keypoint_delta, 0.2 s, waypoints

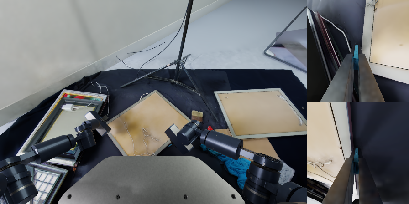R 111 886 320, -28 96 6, 63 23 -74, 0. L -317 875 486, 4 81 58, 67 40 -62, 0. Base. Camera 904, 1 81 59, 100 -1 0

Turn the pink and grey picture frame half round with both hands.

R503500506506500505507501506 L500497495501504495500505494 B500500500
